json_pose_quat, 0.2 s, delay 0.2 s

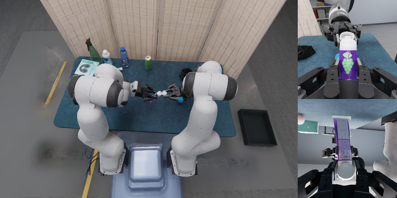R 379 -115 183, -14 98 -11, -99 -15 -5, 30. L 378 -46 163, -2 -95 -30, -100 4 -5, 29. Camera -194 1 1189, 46 0 -89, 2 -100 1
{"right": {"position": [0.379, -0.115, 0.183], "rotation": [0.451, -0.574, 0.474, 0.493], "gripper": 0.030}, "left": {"position": [0.378, -0.046, 0.163], "rotation": [0.412, 0.547, -0.592, 0.424], "gripper": 0.029}}

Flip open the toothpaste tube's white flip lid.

{"right": {"position": [0.379, -0.117, 0.184], "rotation": [0.449, -0.578, 0.473, 0.491], "gripper": 0.000}, "left": {"position": [0.378, -0.045, 0.164], "rotation": [0.414, 0.547, -0.591, 0.424], "gripper": 0.000}}
